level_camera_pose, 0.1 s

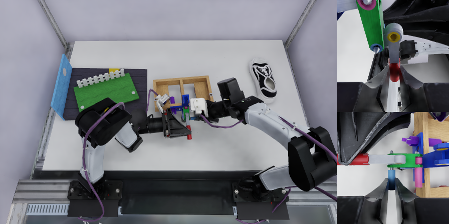R 93 839 437, -80 59 10, -7 -26 96, 11. L 55 844 383, 99 1 12, 3 -98 -19, 16. Camera 955, -2 88 48, 100 2 0
R523710359420559510493474596011 L514711346599501512503402481016

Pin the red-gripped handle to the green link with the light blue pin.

R522709359420559510493474596000 L514711346599501512503402481000
